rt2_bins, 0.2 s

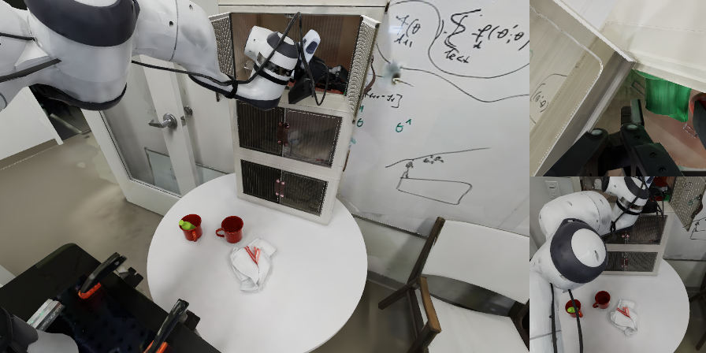R 895 -224 595, 52 -76 -38, 55 64 -53, 40. Camera 117 -355 821, 68 38 -62, 49 -87 0

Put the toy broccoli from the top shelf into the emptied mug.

0 128 128 128 128 128 128 137
